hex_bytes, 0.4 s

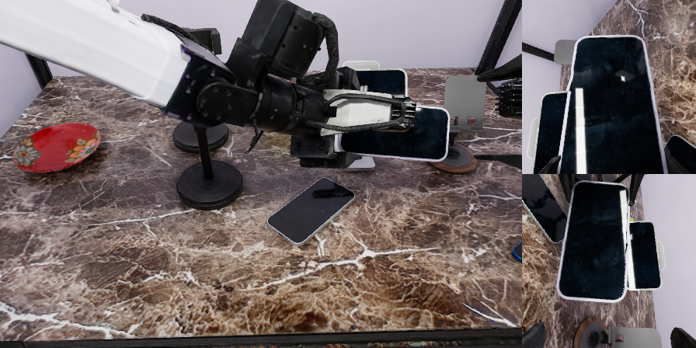R 283 252 390, -64 48 59, 5 -75 66, 94. L 124 284 417, 75 50 44, -9 73 -68, 76. Camera 435, -1 66 75, 100 1 0

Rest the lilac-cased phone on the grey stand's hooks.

8008008008008008000088057FE8087FA80980D5B0
